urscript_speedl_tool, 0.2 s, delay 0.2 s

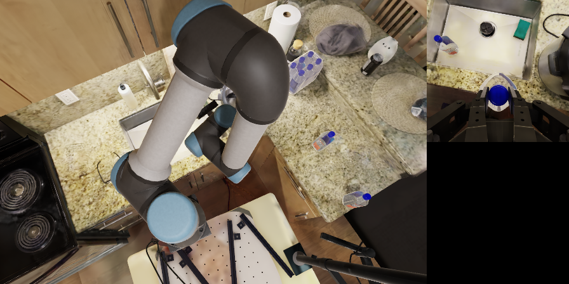R -15 983 434, -20 95 25, 77 0 63, 27. Camera 1458, 0 93 36, 100 0 0

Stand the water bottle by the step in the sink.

speedl(in_tool([0.130, -0.068, 0.309, 0.04, -0.02, -0.09]), a=5)
rq_move(254)
